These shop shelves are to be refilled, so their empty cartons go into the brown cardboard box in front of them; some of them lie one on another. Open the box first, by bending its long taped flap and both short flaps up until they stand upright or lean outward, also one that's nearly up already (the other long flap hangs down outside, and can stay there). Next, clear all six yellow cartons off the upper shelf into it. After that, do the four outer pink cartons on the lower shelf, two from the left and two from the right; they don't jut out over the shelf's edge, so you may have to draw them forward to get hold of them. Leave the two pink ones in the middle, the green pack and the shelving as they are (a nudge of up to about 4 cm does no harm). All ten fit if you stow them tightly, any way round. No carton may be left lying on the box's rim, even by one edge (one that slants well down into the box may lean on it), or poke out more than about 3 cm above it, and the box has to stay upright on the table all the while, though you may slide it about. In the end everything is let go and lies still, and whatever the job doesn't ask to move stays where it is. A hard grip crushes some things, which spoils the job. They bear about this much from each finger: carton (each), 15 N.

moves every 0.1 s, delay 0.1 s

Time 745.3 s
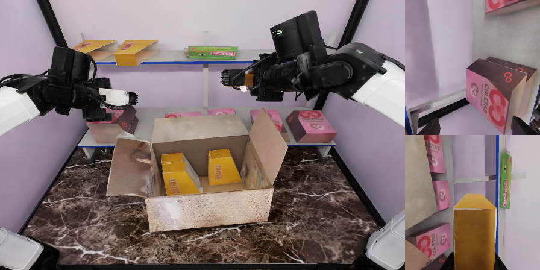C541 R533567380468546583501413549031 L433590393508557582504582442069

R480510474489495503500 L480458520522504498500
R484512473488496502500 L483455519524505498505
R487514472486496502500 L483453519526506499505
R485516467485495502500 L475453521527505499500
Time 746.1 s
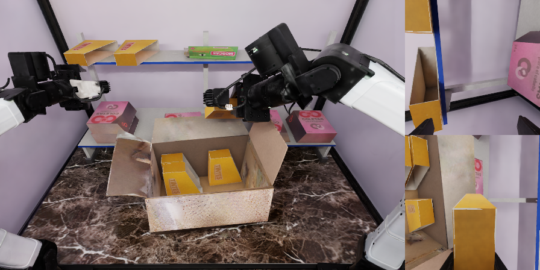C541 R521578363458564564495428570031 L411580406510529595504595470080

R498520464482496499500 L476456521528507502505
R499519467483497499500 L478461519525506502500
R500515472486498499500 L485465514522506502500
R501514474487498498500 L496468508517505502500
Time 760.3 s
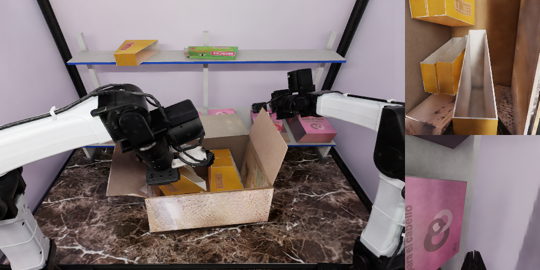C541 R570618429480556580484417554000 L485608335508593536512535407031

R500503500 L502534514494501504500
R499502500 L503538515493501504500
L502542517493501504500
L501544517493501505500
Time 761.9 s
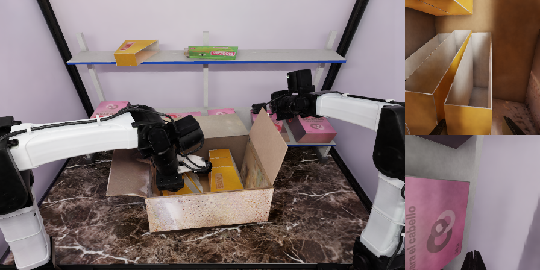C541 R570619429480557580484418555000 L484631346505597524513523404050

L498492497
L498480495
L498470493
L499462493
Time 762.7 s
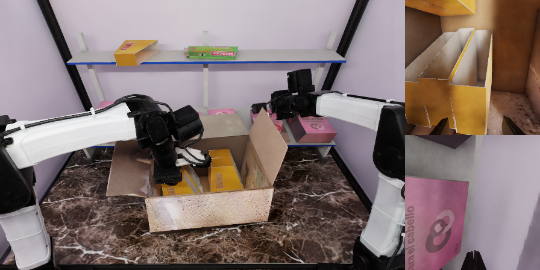C541 R570619429480557580484418555000 L483624348504597526509525404050

L469438555532508492500
L469441554533509493500
L472445553533510495508
L475447554533509496508
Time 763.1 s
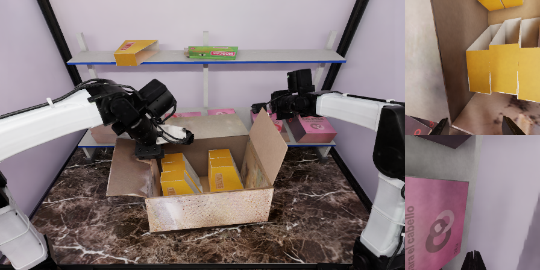C541 R570619429480557580484418555000 L472610363512587548505547412051

L476446553534509496510
L476443552535509495505
L476439551536509494508
L477436550536510494505
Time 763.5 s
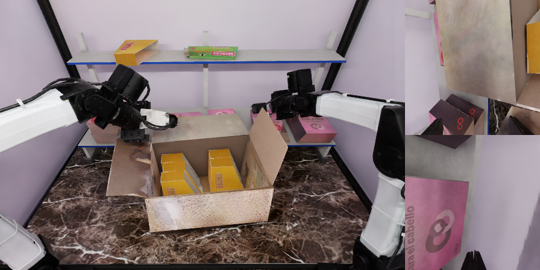C541 R570619429480557580484418555000 L462602378517572567500568427063

L480435548536510493508
L482435545536511494505
L483436542537511494508
L483434540537511494505
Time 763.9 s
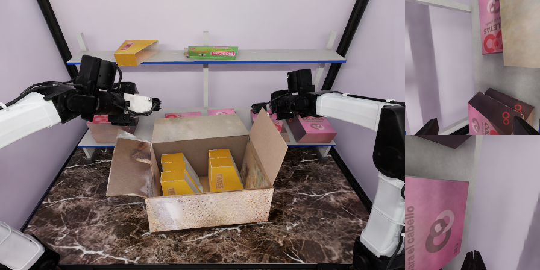C541 R570619429480557580484418555000 L452592393523552582498585447072

L482431537538511494508
L482428535539512494505
L482431533539512495508
L483436533538512496505
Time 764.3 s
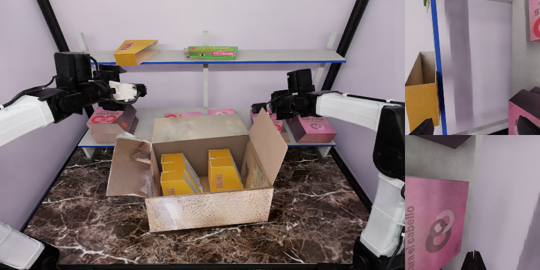C541 R570619429480557580484418555000 L442580406530527592499596472081

L493452522529510497500
L503465510520508497500
L510471498514506498500
L509474494511505498500
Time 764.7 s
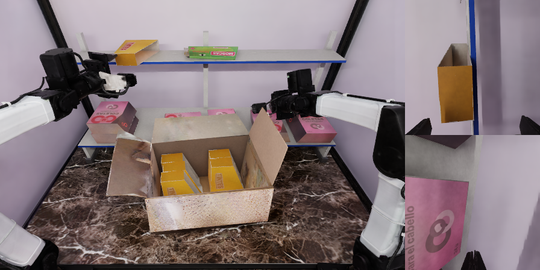C541 R570619429480557580484418555000 L437572414536507593499600493085

L507479495508503498500
L506483495506502498500
L504485496505501498500
L503489496504501498500
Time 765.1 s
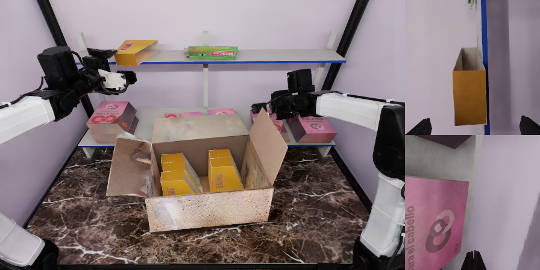C541 R570619429480557580484418555000 L438569414538502592500600498085

L503491496
L502494496
L501497497
L500497497
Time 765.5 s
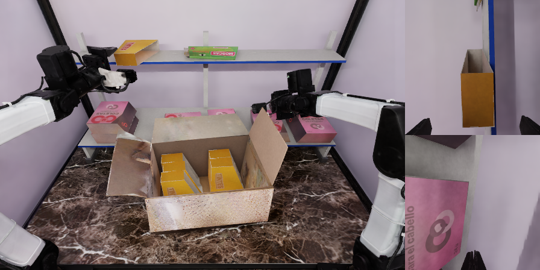C541 R570619429480557580484418555000 L439567414539499592500600501085

L499498498
L499498498
hold
hold
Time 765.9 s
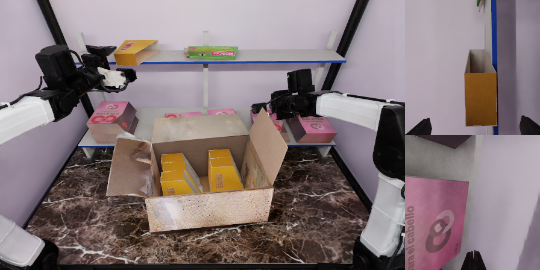C541 R570619429480557580484418555000 L439566413539498592501600502085

L500502501
L500503501
L500502501
L500502501
L500502501
L500502501
L500502501
L503502509
L507502518
L510501526
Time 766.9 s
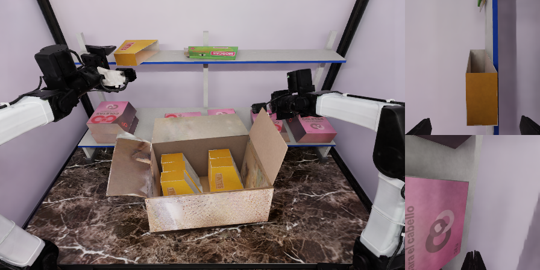C541 R570619429480557580484418555000 L439566413539498592501600502085

L512499533
L512496534
L511494532
L507493525501499501488
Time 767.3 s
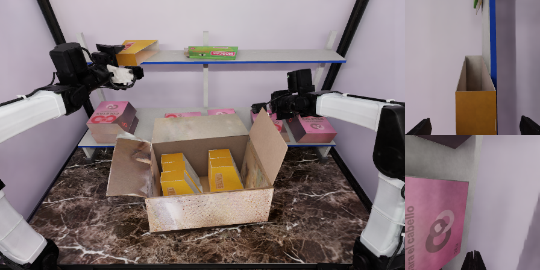C541 R570619429480557580484418555000 L444568421541499591501600500085

L504495519501498501488
L500496513500498501464
L500496509501498501471
L499496508501498501482
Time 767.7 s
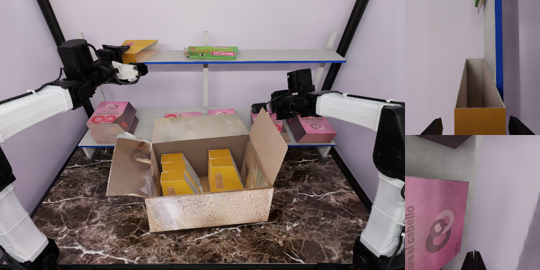C541 R570619429480557580484418555000 L445567425541499591501600500055

L499497507
L499497507
L499497507
L499497506501499501484
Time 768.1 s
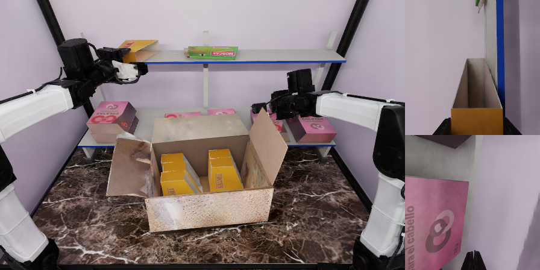C541 R570619429480557580484418555000 L445567425541499591501600500045

L500498504501499501484
L500498502500500501489
L500497500
L500497499
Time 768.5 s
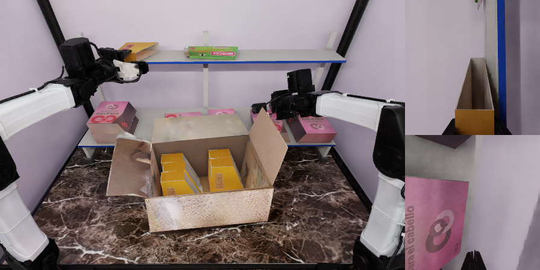C541 R570619429480557580484418555000 L445567427539500592501600500032

hold
hold
hold
hold
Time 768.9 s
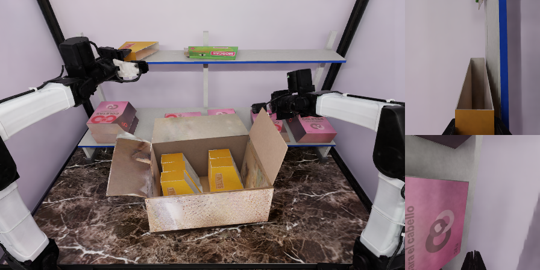C541 R570619429480557580484418555000 L445567427539500592500600500031

hold
L499490496
L499481492
L503476478498500499500
L508473465497500498500
L512473453495500497500
L508474459497500496500
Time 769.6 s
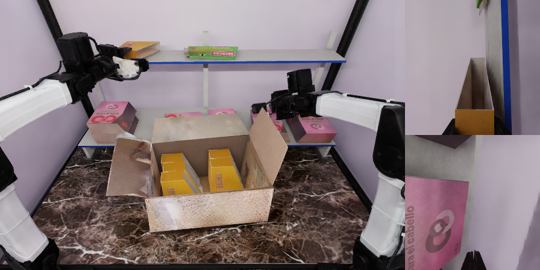C541 R570619429480557580484418555000 L447564423541503591500600497031

L506480459495499495500
L505491462491498495500
L509498459488498495500
L508500466490499496500
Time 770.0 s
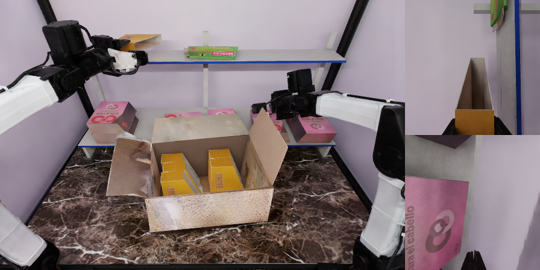C541 R570619429480557580484418555000 L451555411542503591502600495031

L507499465490499496500
L507501464489498496500
L513503459487499496500
L511500465489499496500
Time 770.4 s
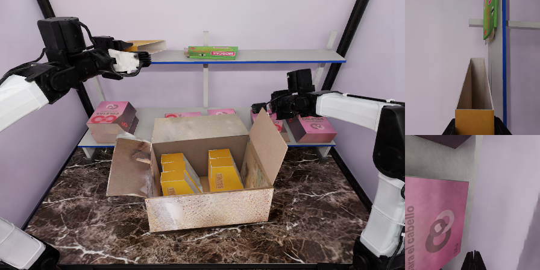C541 R570619429480557580484418555000 L456555401543511590503599487031

L510499466489498495500
L510500467489497495500
L515504462487497495500
L511503468490498496500
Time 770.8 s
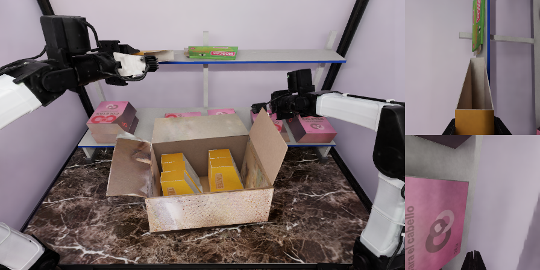C541 R570619429480557580484418555000 L463556391545520587503597476031

L510504470489497495500
L510506471488496495500
L516508467486496495500
L513506473489497496500
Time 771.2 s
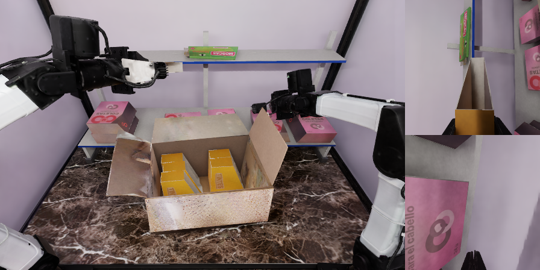C541 R570619429480557580484418555000 L470559381546528584504594466031

L512510476488496496500
L514517479486495497500
L520521475484496497500
L519519480487497498500
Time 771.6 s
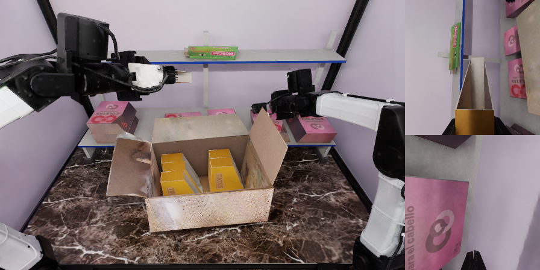C541 R570619429480557580484418555000 L477560372548535580505590457031

L517522482486496499500
L517523482486495499500
L523522477484496498500
L518519480487497498500
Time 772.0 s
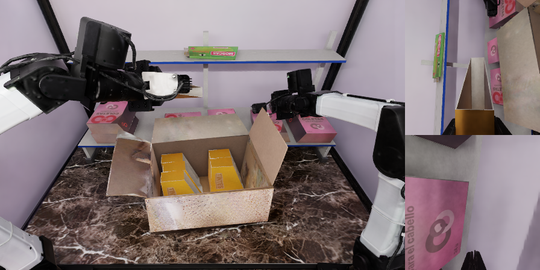C541 R570619429480557580484418555000 L485565365549544575505585447031

L517521481486496498500
L517522480486495498500
L524523475485495498500
L519519480487496499500
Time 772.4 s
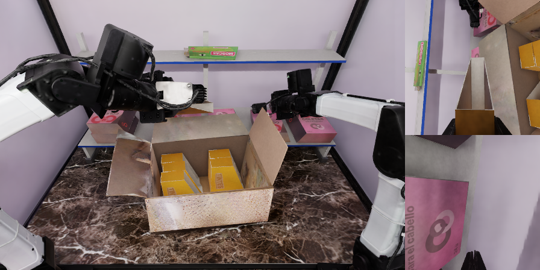C541 R570619429480557580484418555000 L492570357550552569505578437031

L518521481487495499500
L517521481486494499500
L521523476485495498500
L518520479487496499500
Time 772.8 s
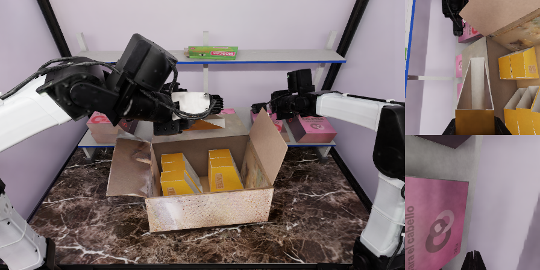C541 R570619429480557580484418555000 L499574352550559563506571430031

L517522480486496500500
L519521478485496499500
L523521474485496498500
L519522476486497499500
